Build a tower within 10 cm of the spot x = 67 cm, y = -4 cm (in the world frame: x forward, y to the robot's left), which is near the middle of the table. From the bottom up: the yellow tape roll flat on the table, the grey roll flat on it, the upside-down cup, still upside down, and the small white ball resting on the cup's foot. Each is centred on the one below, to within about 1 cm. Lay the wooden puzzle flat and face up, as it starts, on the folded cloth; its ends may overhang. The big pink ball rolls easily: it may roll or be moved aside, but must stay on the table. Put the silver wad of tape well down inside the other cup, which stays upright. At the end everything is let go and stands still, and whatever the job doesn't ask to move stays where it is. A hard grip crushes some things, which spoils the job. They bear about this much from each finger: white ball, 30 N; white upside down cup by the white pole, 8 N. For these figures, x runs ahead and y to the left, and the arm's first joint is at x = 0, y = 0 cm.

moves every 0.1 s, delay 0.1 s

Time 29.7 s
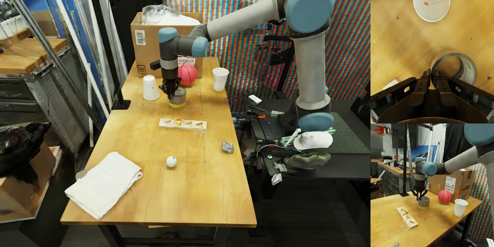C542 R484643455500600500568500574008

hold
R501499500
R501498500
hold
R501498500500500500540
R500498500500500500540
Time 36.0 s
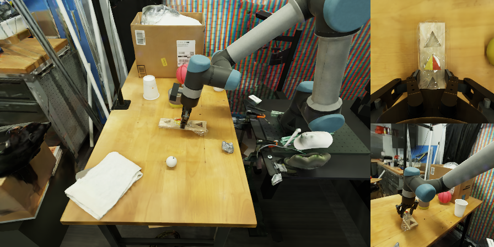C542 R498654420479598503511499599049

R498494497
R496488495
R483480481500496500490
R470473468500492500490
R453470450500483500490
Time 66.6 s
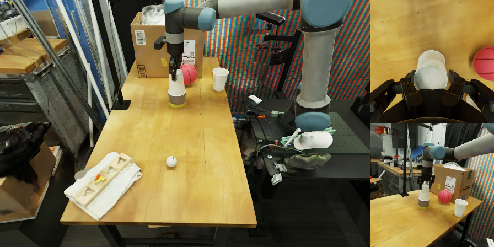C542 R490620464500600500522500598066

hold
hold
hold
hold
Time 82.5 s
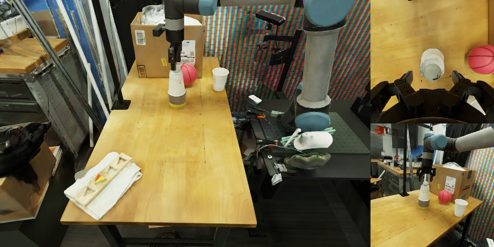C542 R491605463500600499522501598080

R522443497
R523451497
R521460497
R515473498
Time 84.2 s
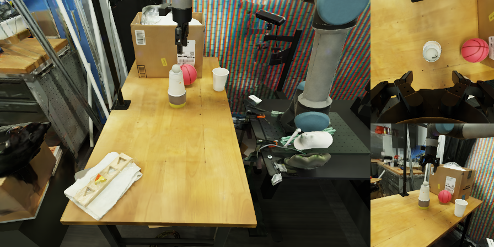C542 R498588462500600499522501598080

hold
hold
hold
hold
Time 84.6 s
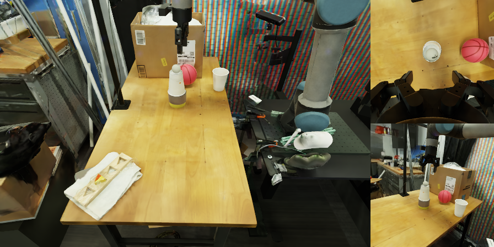C542 R498588462500600499522501598080

hold
hold
hold
hold
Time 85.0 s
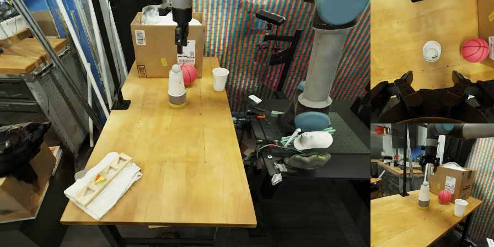C542 R498588462500600499522501598080

done
